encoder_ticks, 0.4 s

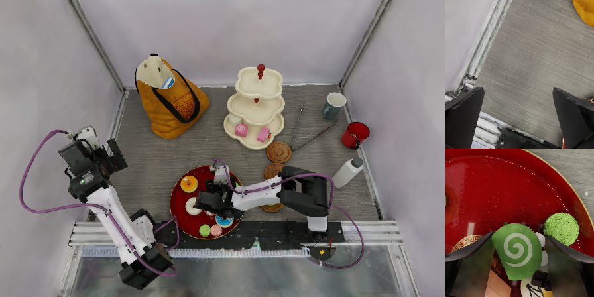R joints 80 108 60 -22 49 63, 163 41 32, 77 11 -63, 14 -99 0, 58. L joints 39 43 59 -56 10 9, 179 417 245, 69 33 -64, 42 -91 -1, 86. Camera -185 -6 963, 50 4 -86, 1 -100 -4
2959,3273,2729,1800,2601,2767,58,2486,2537,2714,1413,2165,2152,86

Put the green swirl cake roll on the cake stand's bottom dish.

2959,3272,2730,1798,2595,2770,38,2486,2537,2714,1413,2165,2152,86
